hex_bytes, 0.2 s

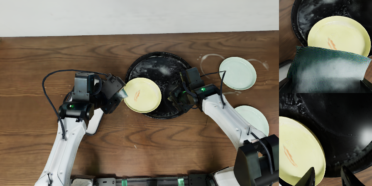R 148 811 273, -34 92 20, 61 38 -69, 29. L -86 717 268, 49 73 48, 67 4 -74, 58. Camera 909, 1 94 35, 100 -1 0

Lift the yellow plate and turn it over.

7397A893A8207F57D8B39800800800800800800CEE
